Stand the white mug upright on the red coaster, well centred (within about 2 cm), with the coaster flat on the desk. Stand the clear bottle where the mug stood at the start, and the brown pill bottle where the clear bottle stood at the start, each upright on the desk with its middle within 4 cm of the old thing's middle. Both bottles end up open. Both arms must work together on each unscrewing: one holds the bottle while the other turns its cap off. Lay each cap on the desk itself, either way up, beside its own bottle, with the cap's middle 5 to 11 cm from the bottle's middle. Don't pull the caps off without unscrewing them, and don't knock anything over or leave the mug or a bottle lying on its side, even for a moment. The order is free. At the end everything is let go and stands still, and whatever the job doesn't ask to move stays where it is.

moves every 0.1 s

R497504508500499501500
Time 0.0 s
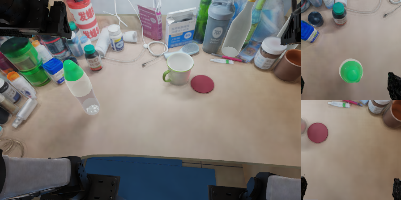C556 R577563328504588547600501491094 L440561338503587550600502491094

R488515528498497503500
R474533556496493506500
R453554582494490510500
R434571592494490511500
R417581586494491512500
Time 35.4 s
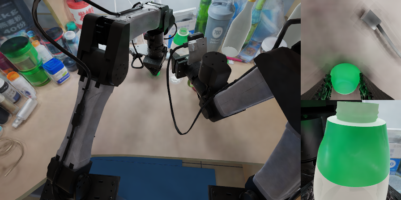C556 R519600369466506594594499534062 L500637377498600501535499594033

R500501500500500500534 L500501499499500500520
R500501500500500500529 L500501499499500500518
hold
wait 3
R501498496 L499493500
R502498491 L499487500
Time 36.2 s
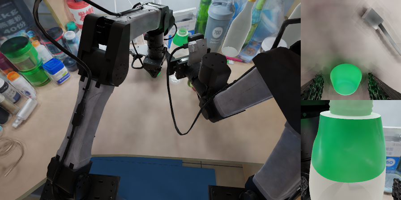C556 R519602369467507594594499533093 L501638377498600501535500594052

R506498482 L497472501504500498500
R508493475 L495457502508500497500
R507485478503499501500 L495455502509500496500
R504476476506499502500 L492441504514501494500
R502476474506498502500 L490433506519502492500
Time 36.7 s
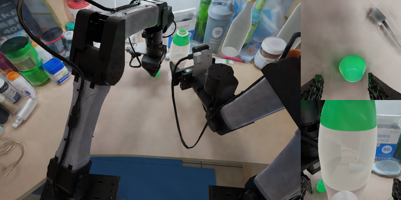C556 R523605360467511594594499533093 L499632374500600503537498593052

R501482472504498502500 L488435506519502492500
R489487476502495501496 L481439504517505494500
R475492480500491500500 L474446501515507497500
R465499480497488499500 L467453492511509500500
R474501485496491499500 L474461495510507500500
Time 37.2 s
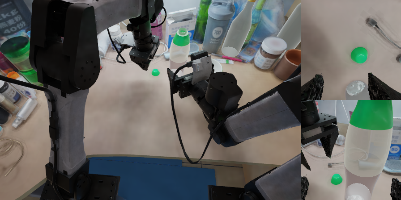C556 R518603352460510591592499540090 L492618370504599512544487589052

R471507487494491498495 L474460494509508500500
R466511488493490497495 L471460491509510501500
R456514487492487496500 L464458485508511503500
R464510492493490497500 L469460488508509502500
R464510503496492498500 L468460485507510503505
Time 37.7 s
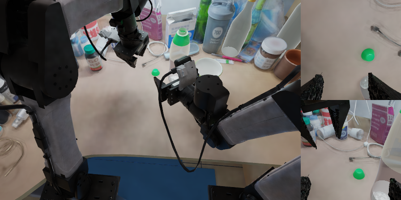C556 R506606348451516585586499550086 L483609366505599516554484583053

R461513510497493499500 L466462481505511504505
R455514514498492499500 L461463475504512505500
R463504511500494501500 L467466479504509504500
R463496514503495503500 L466466477505510504500
R461495516504495504500 L464467476504511505500
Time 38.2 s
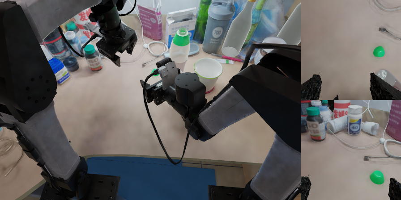C556 R494614352445521581583499556086 L473601359504599517565485575056

R454498520505495504500 L459467472504512506500
R463496515504496504500 L466470478504510505500
R463495515504496504500 L466471475504511505500
R461494516505496504500 L465472474503512505500
R454497519505495505500 L459471470503513506500
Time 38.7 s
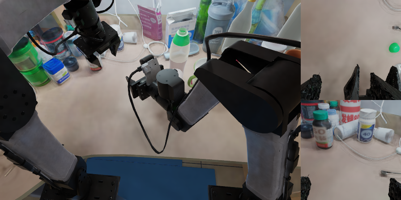C556 R480616359441517579580499560086 L461595352502599517575488565056

R462498513504495504500 L466472475503510505500
R462499513503495504500 L468473473503511505500
R460498514504495504500 L467474471503513505500
R452499518504494504500 L462472469503513506500
R460500511503495503500 L470475473503511505500
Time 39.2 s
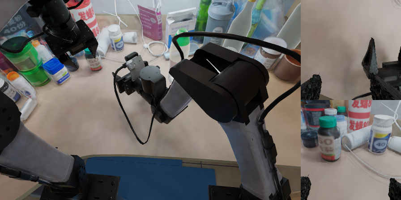C556 R467618367437511577577499563086 L449588344499599517583491555056

R462502509502494502500 L478478477503510504500
R465504508501495501500 L484482482502508503500
R464506510501494501500 L485483485503506503500
R466509507500494500500 L487481487504504503500
R470511504499495499500 L489480488506503502500
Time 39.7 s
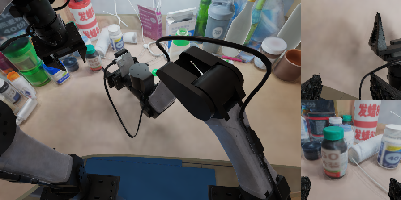C556 R458618373435504576576499565086 L444587339499599514588495547056

R475511500498495498500 L491480490506502502500
R476511498497495498500 L492481492507501502500
R478510498497495498500 L494483493506500501500
R478510499498495498500 L495483495506499501500
R479511499497495498500 L495483495506499501500
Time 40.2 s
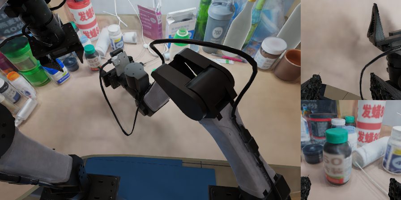C556 R454619375434503575575499566086 L443586338498599514589495545056

R478512498497495497500 L495483495506499501500
R478511498497494497500 L496485496506499501500
R480510496497495497500 L497488498505499501500
R482510495497495497500 L499494501
R485510494497495497500 L499498502
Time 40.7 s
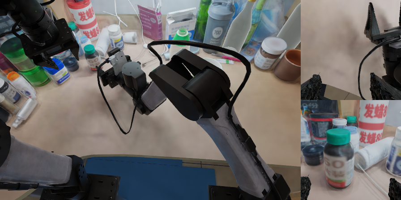C556 R452619376433503575575499567086 L442582337498598519589493545056

R485510494497495497500 L499501502
R486510494497495497500 L499501502
R486509494497496497500 L499501502
R488508495498496498500 L499501502
R492506496499497498500 L500501502
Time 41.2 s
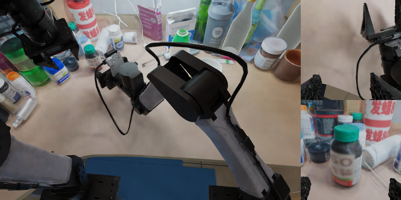C556 R448621374431505572572499569086 L442582337498598519589493545056

R497504499 L500501502
L500501502
hold
R501498501
R501498501
R501498501
R501498501
R501498501
R501498501
R501498501
R501498501
R501498501
R501498501
R501498501
R494503506 L500500500499519504500
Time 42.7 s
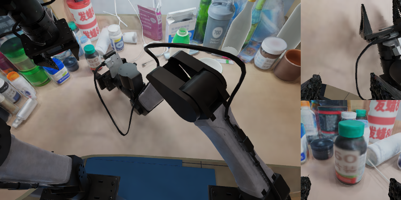C556 R448622374430506571571499570086 L442582337498598519589493545056

R488507511501501502500 L500500500499538507500
R482511519 L500500500499551510500
R481515521500501501500 L500499500500554510500
R483515518 L500499500500549509500
R486514516 L500499499500545509500
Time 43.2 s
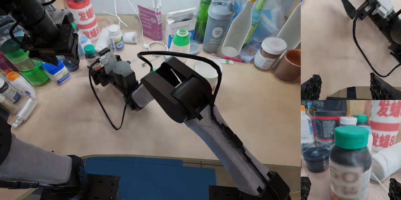C556 R440623382430500571571499570086 L442582336499598519600502495056

R488513513497500498500 L500499499500540508500
R490512511497500498500 L500499499500535507500
R492513509497500498500 L500499499500530506500
R493514507496501497500 L500499499500526505500
R495514506496501497500 L501499499500521504500
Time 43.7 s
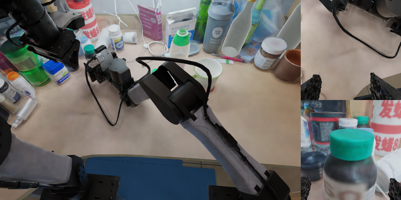C556 R436624386430499571571499570086 L441582336499598519591509459056

R495513506497501497500 L501499499500527505500
R495512506497500498500 L501499499500534506500
R495512506497500498500 L501499499500541507500
R497512504497500498500 L501499499500533505500
R498511503497501497500 L502499499500541507500
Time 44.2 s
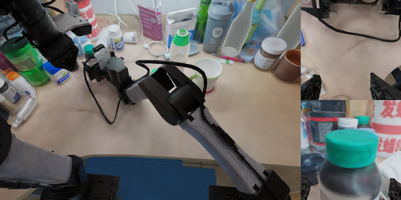C556 R434624388430498571571499570086 L440582336498598519569515430056

R500511501497501497500 L502499499499550509500
R500510501497501498500 L502499499499542507500
R500510501497500498500 L501499499500528505500
R500510501497500498500 L501499500500516502500
R500509501497500498500 L501499501501509501500
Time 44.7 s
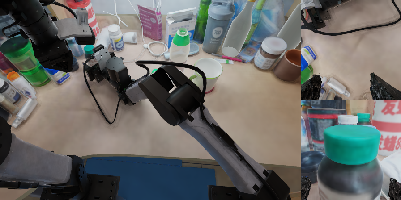C556 R434626388430500571571499570086 L440582336499598518539518410056

R501507500 L502499500501506500500
R501503500 L502499500501504500500
L502499500
hold
hold
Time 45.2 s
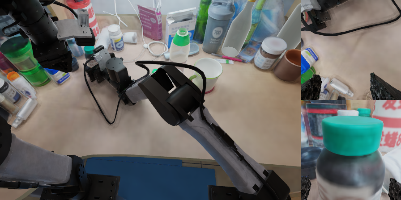C556 R434627388430502571571499570086 L440582336499598518535518408056

hold
R500499500500500500460
R500499500500500500460
R500499500500500500460
R500499500500500500460
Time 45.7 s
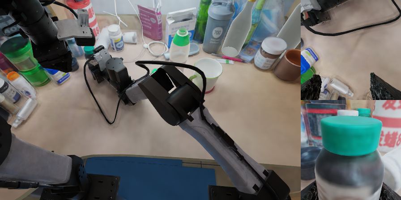C556 R434627388430502571571499570056 L440582336499598518535518408056

R500499500500500500460
R500499500500500500460
R500493499
R500487500
R500473499
R501459499
R502451491
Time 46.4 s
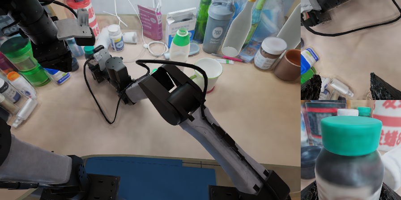C556 R435627388430505571571499570056 L440582335499598519535518408056

R502443484501498501490
R501445471504496504490
R499447461506495506490
R497450456507494507490
R496448453509493509490
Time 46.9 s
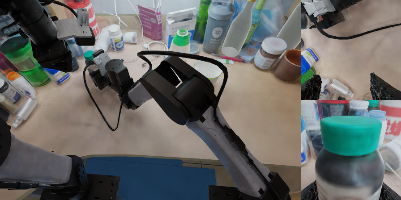C556 R437627376428514568569499573056 L440582335499598519535518408056

R497447454509493510490
R499448455510493511490
R498450455510493511490 L500506500498500500500
R498453454509493512490 L500512500496500500500
R498455455509493511490 L500517499494500499500
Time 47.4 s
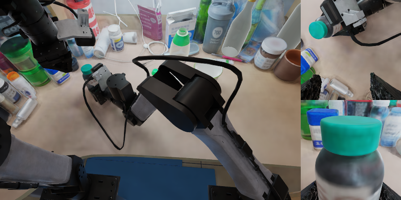C556 R439627358423514563563499578056 L440583335499598518535517408056

R498459457509493511490 L500526500492500499500
R499462462508494511490 L500530501491500499500
R499464468507495511490 L500531503491500500500
R499466473507495510490 L500528504491500500500
R499467477506496509490 L499524504493500500500
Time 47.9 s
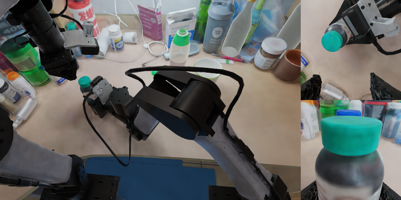C556 R439627346419510558558498581056 L440590335500599511535510407056

R499467483505497508490 L499519503494500500500
R498468485505497508490 L499518501494500500500
R498469486504497507490 L499517501494500500500
R499470485504497507490 L499519501494500500500
R498471484504497507490 L500519501493500500500
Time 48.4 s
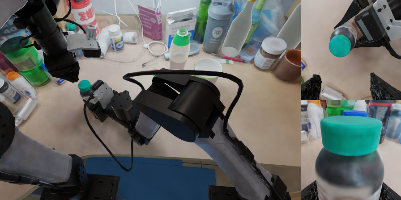C556 R439627342418509557557498582056 L440593335500600508535508407056

R498472484504497507490 L500519500493500500500
R498473484504498507490 L500518500493500500500
R499473487504498507490 L499516499494500500500
R499473491504498507490 L499514499495500500500
R499473494503499506490 L499512499495500500500
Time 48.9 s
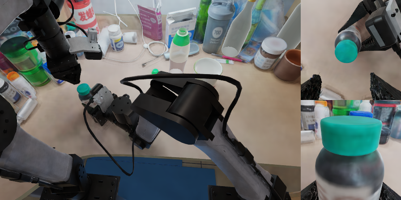C556 R439627339417508555555498583056 L440596336500600506535505406056

R499473495503499506490 L500511499495500500500
R499472495503499506490 L500511499496500500500
R499472495503499506490 L499510499496500500500
R498473496503499506490 L499509499496500500500
R497474498504500506490 L500505500
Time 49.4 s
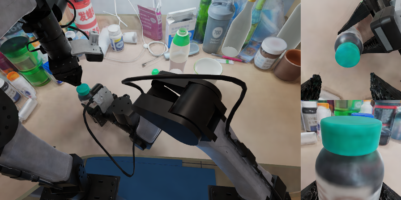C556 R439625338416507555555499584056 L440598336501600503535502406056

R498479500503500505490 L500502500
R499487500503500504490 L500500499
R500493501502500503490
R500497501
hold
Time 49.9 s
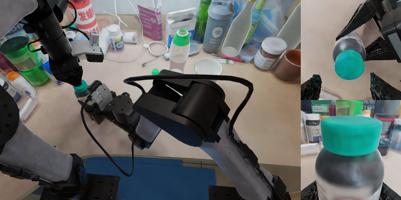C556 R439620337416501554554499584056 L440598336501600502535502406056

R500502501
R501503501
R500504501
R500504501
R500504501
R500504501
R500504501
R500504501
R500504501 L500504498
R500504501 L500508497
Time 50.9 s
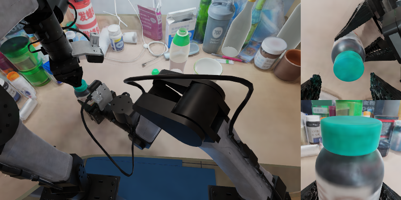C556 R439619337416501554554499584056 L440599335501600500535500406056

R500504500 L500510497
R500504500 L500508501
R500504500 L500506504504500501500
R500504501 L500504505505500501500
R500503500 L499502505505500501500
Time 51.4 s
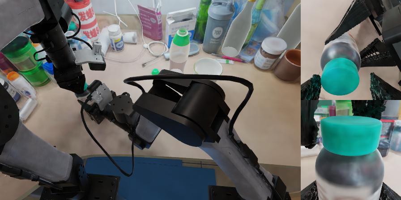C556 R439619337416501554554499584056 L440605333501600497535497406056

R500503500 L499501505505499501500
R500503500 L499502505505499501500
R500503500 L499501505505499501500
R500503500 L499498505504500501500
R500503500 L498495505505500501500
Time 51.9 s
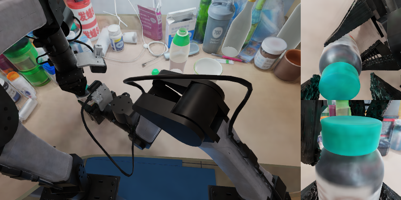C556 R439620337416501554554499584056 L441607333501600498536498407056

L498495505504500501500
L499495504504500501500
L499495504504500501500
L499495503503500501500
L499497502
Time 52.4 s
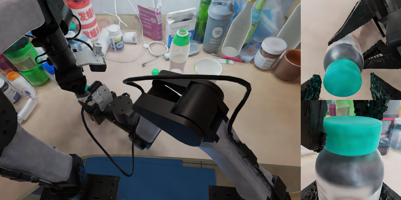C556 R439620337416501554554499584056 L440606334501600501536501407056

L499499502
L499499502
hold
hold
hold
L500499501501500500460
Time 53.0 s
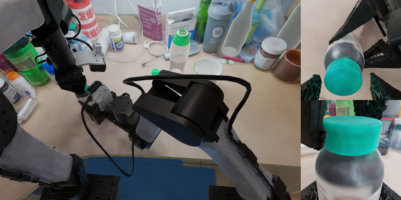C556 R439620337416501554554499584056 L440606334500600501536501407047

L500499501501500500460
L501499500500500499463
L501499500500500499463
L501499500500500499463
L501499500500477499490
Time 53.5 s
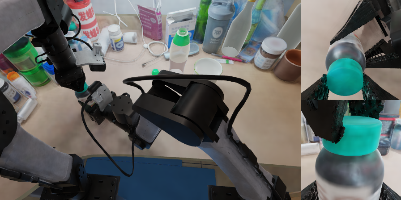C556 R439620337416501554554499584056 L440606334500600502537502407038

L501499500500453498490
L501499500500433498490
L501500500501422498490
L501499500501417498490
L500499501501415498490
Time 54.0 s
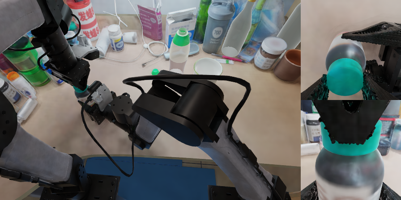C556 R439620337416501554554499584056 L441606334499600502591502460038

L500498501501414498490
L500498501501414498490
L500498501501414499490
L500497501501414499490
L499497501500413499490
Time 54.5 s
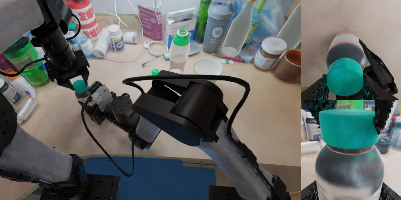C556 R439621337416502554554499584056 L442605336498600502582501557038

R500496500 L498497501500413499490
R500495500 L498497500500413499490
R500495500 L498497500500413499490
R500495500 L499491500500437499490
R500495500 L498484499499461500490
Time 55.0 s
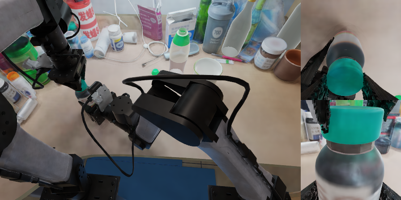C556 R439621337416502554554499584056 L442604337499600501503499600038

R500496500 L498478499499480500490
R500497500 L498477498499489500490
R500498500 L499486495497494500490
L499495491495497500490
L499500491495498500490
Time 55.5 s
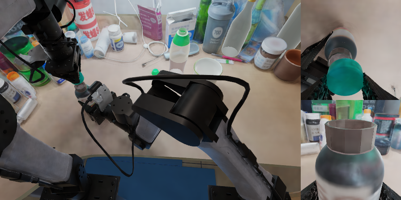C556 R439621337416501554554499584056 L441598338499600504491496600038

L499500492496499501490
L499500494496499501490
L498500494496499500490
L498500495497500500490
L499501497
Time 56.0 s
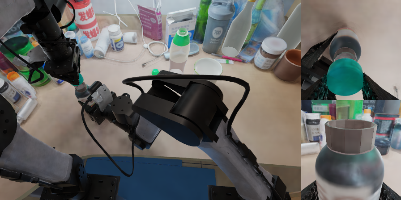C556 R439621337416501554554499584056 L441597337499600501490499599038

hold
hold
hold
hold
hold
hold
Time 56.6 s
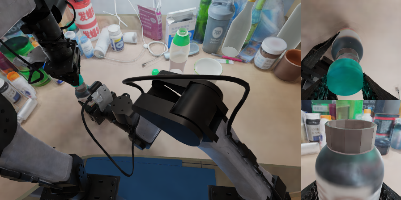C556 R439621337416501554554499584055 L441598337499600500490500600038

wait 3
R500501500 L492506498500497501490
R500503500499500499490 L484512495500495501490
R500506500 L475522491500491501490
R500510500 L469531488501489501490
R500513500499500498490 L470531490502490501490
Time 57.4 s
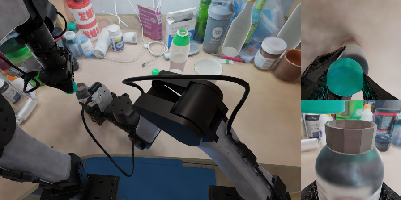C556 R439623337416505554554499584055 L434604333499600497480503598038

R499509500 L473534493504490501490
R499505500 L477541495503491501490
R499506500502500503490 L481545495502492501490
R499513499 L481543500504491502490
R499518499 L481541502505491502490
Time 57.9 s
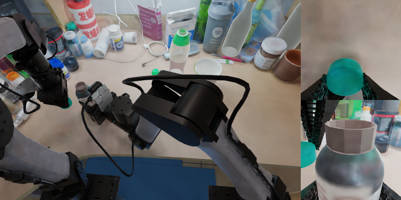C556 R439622338416503555555499584055 L426618329500600496468504595038

R499521499 L482539502504491502490
R499523500 L485530503504493502490
R499524499 L489526504504495502490
R499523499 L492524503503496502490
R500522499 L494524500502497502490
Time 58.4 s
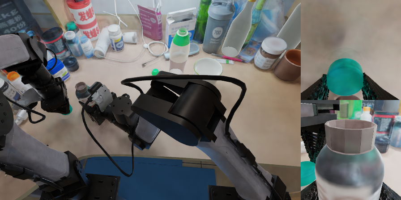C556 R439622338416502555555499584055 L422628330500600498462501593038

R500522499 L494522499502497501490
R500522499 L494518499502497501490
R500521499 L495515499502497501490
R500513499 L497515499
R499502499 L498515498
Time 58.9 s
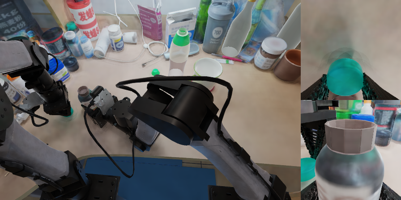C556 R439627338416504555555499584055 L421632330499600500461500592038

L498516497
L498515496
L498512496
L499509496
L499508496
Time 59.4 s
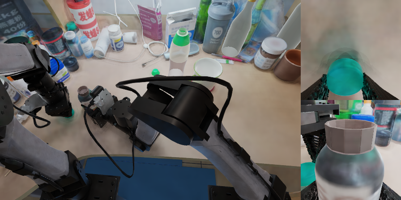C556 R439627338416504555555499584055 L421634331499600500461499592038

L499508496
L499508495
L499506496
L499503498
hold
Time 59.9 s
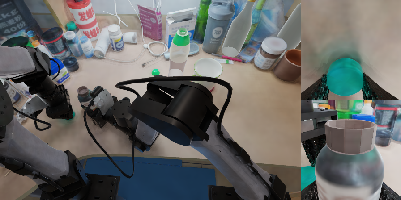C556 R438627337416504555555499584055 L421636329499600500460499592038

hold
hold
hold
hold
R500501501500500500529 L500500499499500501520
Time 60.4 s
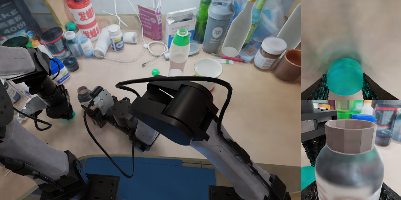C556 R438627337416504555555499584057 L421636330499600500460499592038

R500501500500500500529 L500500499499500501520
R500501500500500500525 L500500499499500500519
R501504500
R501505500
R501506500
R502502499498500497500 L500496500
R503499499497500496500 L500492500
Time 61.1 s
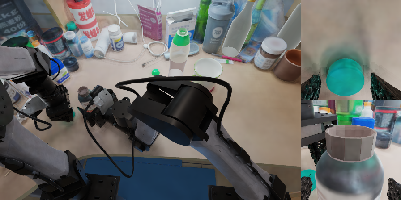C556 R438626337416502555555499584083 L421636329499600500459499591057

R510493494496500494500 L499479499
R516487490494500492500 L497467499
R515483491495500493500 L496467501
R514475491497500496500 L495464501
R515479490498500497500 L495466497
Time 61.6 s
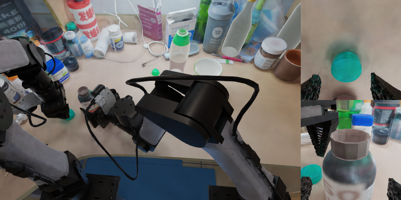C556 R443624335417509554555499584083 L420629329499600498458501591057

R518489488496500495500 L495466497
R516490489497500495500 L495468498
R513487491497500496500 L497472498
R511487493498499497500 L498476498
R510487493 L498477499502502501500
